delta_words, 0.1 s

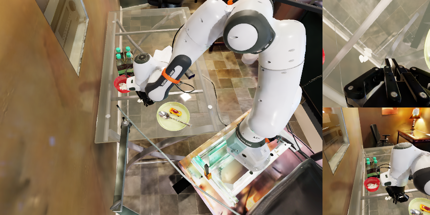R -86 864 560, -1 100 0, 77 1 -64, 9. Camera 898, 0 85 53, 100 0 0

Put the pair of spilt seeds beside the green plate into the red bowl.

R right 8 up 26 near 4 ccw 1 tipright 1 close 1
